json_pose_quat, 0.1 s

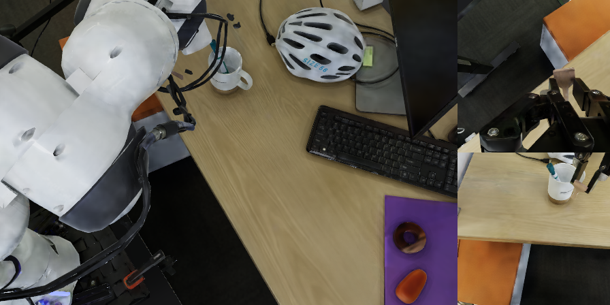R 433 250 261, -27 23 -94, 68 74 -1, 24. Camera 235 -329 1167, 21 30 -93, 82 -57 0
{"arm": {"position": [0.433, 0.250, 0.261], "rotation": [0.169, -0.359, -0.916, -0.059], "gripper": 0.024}}

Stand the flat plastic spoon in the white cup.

{"arm": {"position": [0.464, 0.247, 0.278], "rotation": [0.214, -0.411, -0.885, -0.048], "gripper": 0.000}}
